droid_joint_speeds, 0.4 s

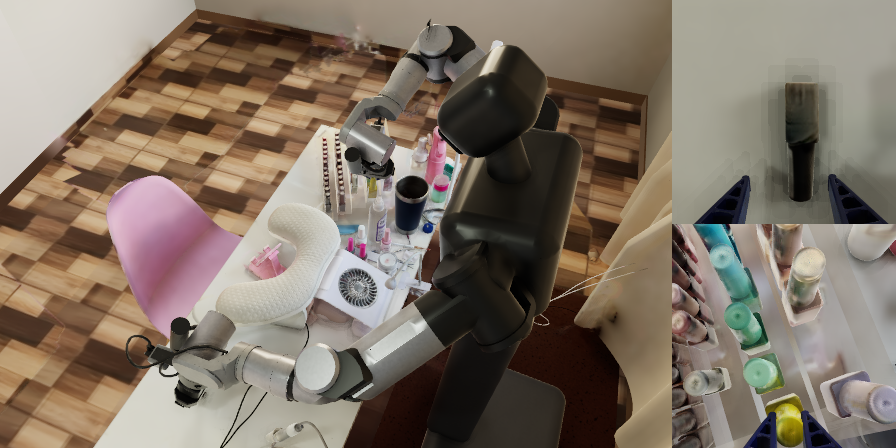R joints -100 -57 98 -112 -79 90 68, 350 -269 158, 9 -53 -84, -98 -18 1, 16. L joints -49 53 -34 -50 64 62 87, 511 418 33, 32 1 -95, 3 -100 0, 45. Camera 12 745 1217, 26 -59 -76, -91 -41 0

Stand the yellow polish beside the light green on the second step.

[0.00, 0.00, 0.00, 0.00, 0.00, 0.00, 0.00, 0.91, -0.16, -0.28, 0.02, 0.57, -0.01, -0.38, 0.33, 0.56]
